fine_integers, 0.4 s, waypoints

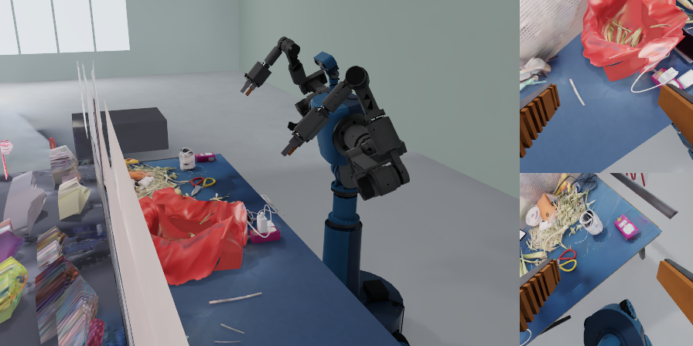R 360 -497 358, 63 1 -77, -42 -83 -36, 68. L 364 495 367, 65 -5 -76, -39 -88 -28, 68. Base. Head 0 34. Camera 675 1896 822, -15 -93 -34, -99 16 0
35996,-49741,35778,-26661,7953,-9456,6800,36429,49483,36737,-27406,7221,-10361,6800,0,0,0,0,5949

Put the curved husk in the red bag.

35975,-49726,35823,-26658,7939,-9485,6800,36435,49476,36740,-27400,7225,-10358,6800,1945,-413,-128,0,5949
